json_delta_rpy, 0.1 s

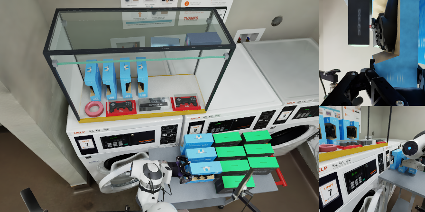R 328 -286 -15, 6 -95 -30, 100 6 0, 55. Camera 4 -12 1028, 58 -8 -81, -5 -100 7

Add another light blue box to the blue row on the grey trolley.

{"arm": {"position": {"x": 0.0, "y": -0.3, "z": -2.6}, "grip": 0.17}}
